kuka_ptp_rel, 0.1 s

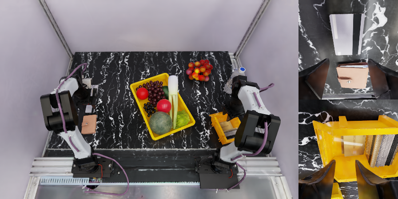R joints -15 88 62 -62 15 59, 233 -384 89, -4 -26 -96, -96 -26 11, 35. L joints 12 106 70 -47 3 13, 320 378 41, 15 -2 -99, 0 -100 2, 71. Camera -172 14 963, 50 1 -86, 0 -100 -1

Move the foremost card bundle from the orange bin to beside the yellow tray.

R: GRIP(35.9)
L: PTP_REL {A1 0.00, A2 -0.06, A3 0.07, A4 -0.01, A5 -0.02, A6 -0.10}
L: GRIP(71.8)
